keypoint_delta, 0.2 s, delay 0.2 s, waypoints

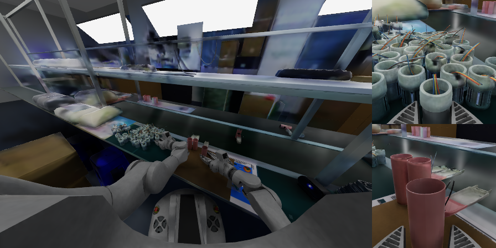R 138 554 530, -42 34 84, 89 0 45, 51. L -235 566 703, -66 34 67, 72 0 70, 36. Base. Camera 584, 1 50 87, 100 -1 0

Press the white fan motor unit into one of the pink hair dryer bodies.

R499500502496499498504500502 L495500502502499503496499496
